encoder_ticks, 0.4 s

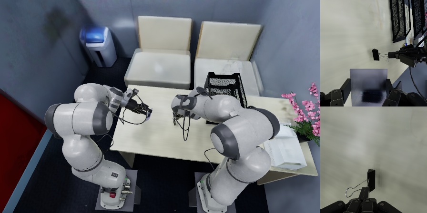R joints 58 2 -34 -147 40 151 -25, 421 -88 103, 2 31 -95, 22 -93 -29, 2. L joints -13 6 13 -140 -64 115 56, 430 117 156, -8 -81 -58, -15 -57 81, 64. Camera -145 -3 1163, 53 4 -85, 4 -100 -2
2705,2075,1660,377,2503,3770,1765,2,1899,2118,2197,455,1317,3360,2687,64

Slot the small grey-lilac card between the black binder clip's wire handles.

2676,2124,1662,422,2663,3688,1661,0,1907,2119,2199,451,1266,3343,2665,24
